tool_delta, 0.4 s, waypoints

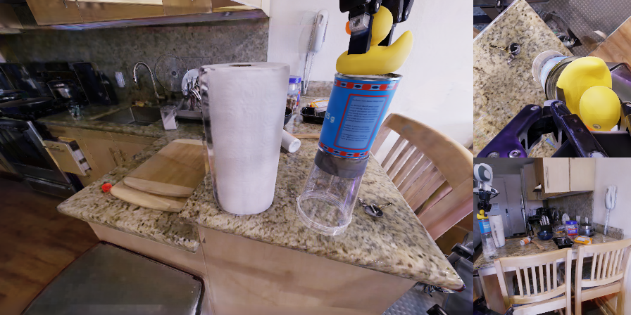R 168 3 260, 1 97 -24, -85 -11 -51, 44. Camera 303, -1 53 85, 100 2 0

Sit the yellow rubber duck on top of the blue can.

R499496504501501498544
